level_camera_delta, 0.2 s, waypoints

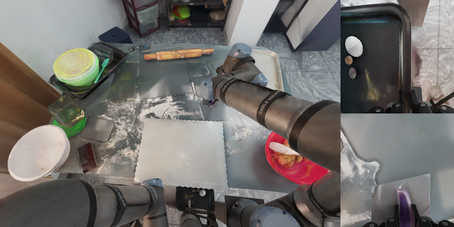R 196 696 443, -16 98 -8, 93 12 -33, 19. L 42 818 -74, 2 98 17, -9 17 -98, 12. Camera 773, -4 88 47, 100 5 0

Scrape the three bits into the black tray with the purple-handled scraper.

R611504597519504488481 L500500500500500500488
